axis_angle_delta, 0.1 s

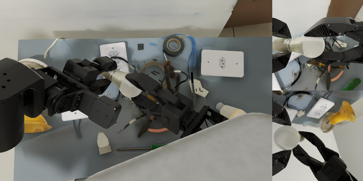R 360 20 174, 67 69 -26, 35 2 94, 58. L 398 62 161, 32 -48 -81, -69 47 -55, 31. Camera 145 34 908, 26 -4 -96, -14 -99 0

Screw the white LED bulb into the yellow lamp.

right position: -0.2 -0.1 0.0; rotation: -0.67 -0.69 0.28 21.3; gripper: 1.7
left position: 0.0 0.0 0.0; gripper: 0.0
